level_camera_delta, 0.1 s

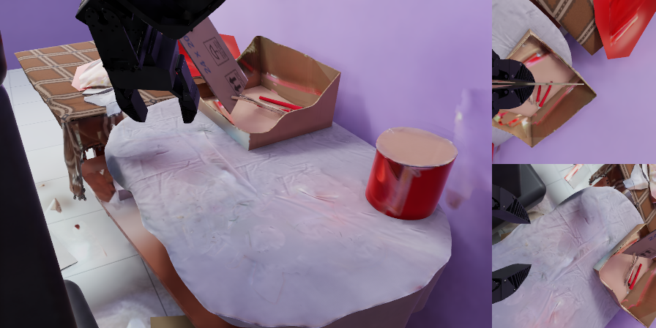R -121 283 607, 6 86 50, 99 -1 -11, 60. L -142 276 1108, 70 68 22, 71 -61 -35, 3. Camera 484, 0 52 86, 100 0 0

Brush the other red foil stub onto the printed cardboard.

R500500500500500500499 L483497527500500499497
